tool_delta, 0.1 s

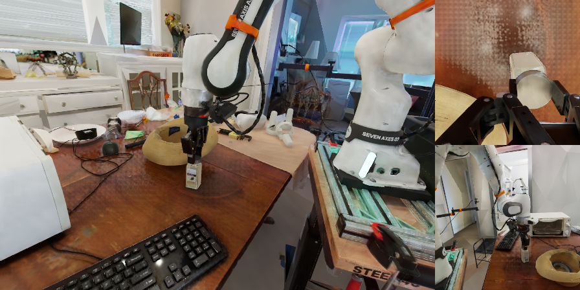R -47 312 592, -1 100 0, -35 0 -94, 44. Camera 421, 3 41 91, 100 -8 0

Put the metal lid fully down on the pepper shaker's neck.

R497500502500500500460
